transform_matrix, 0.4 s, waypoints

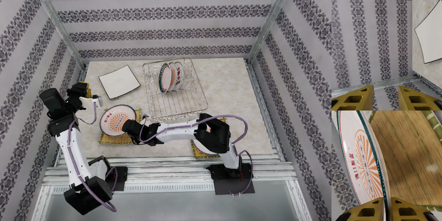R 199 194 96, 50 55 -66, -44 -49 -75, 4. L 297 341 319, 93 -22 -28, -27 7 -96, 22. Camera -196 -2 939, 51 1 -86, -2 -100 -2
right matrix: 0.741 -0.445 0.503 0.199 -0.671 -0.494 0.553 0.194 0.003 -0.747 -0.664 0.096; gripper: 0.004
left matrix: -0.229 -0.273 0.935 0.297 -0.974 0.067 -0.219 0.341 -0.003 -0.960 -0.281 0.319; gripper: 0.022

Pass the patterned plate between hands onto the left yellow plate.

right matrix: 0.744 -0.444 0.499 0.198 -0.668 -0.495 0.556 0.193 0.000 -0.747 -0.664 0.082; gripper: 0.000
left matrix: -0.229 -0.272 0.935 0.297 -0.973 0.068 -0.219 0.341 -0.004 -0.960 -0.280 0.319; gripper: 0.023
